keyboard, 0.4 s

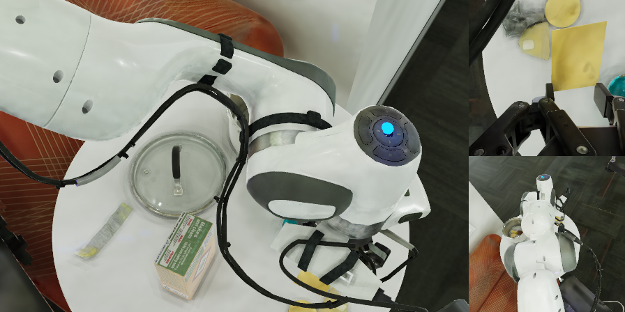R 147 804 309, -1 100 1, -82 -2 57, 47. Camera 875, 0 86 51, 100 0 0

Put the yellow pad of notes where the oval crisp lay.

> r1 x40
